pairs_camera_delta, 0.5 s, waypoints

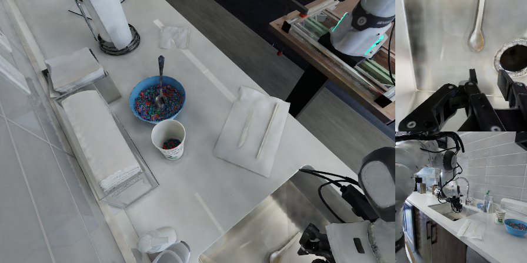R 264 299 471, -20 57 80, 64 69 -33, 32. Camera 739, 0 -45 -90

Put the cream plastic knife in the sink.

position x=-10 y=-112 z=-22 rotation rx=+5.1 ry=-0.3 rz=-10.8 grip=-1
